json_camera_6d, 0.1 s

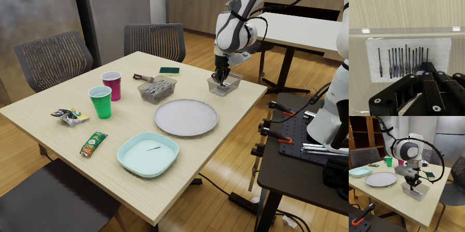R 223 -146 1173, 1 82 58, -70 42 -58, 3. Camera 583, -1 -82 -58
{"arm": {"position": [0.223, -0.146, 1.173], "rotation": [0.719, 0.396, -0.571, -0.695, 0.419, -0.584], "gripper": 0.003}}

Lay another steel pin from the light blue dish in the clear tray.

{"arm": {"position": [0.223, -0.146, 1.173], "rotation": [0.719, 0.396, -0.572, -0.695, 0.418, -0.584], "gripper": 0.018}}
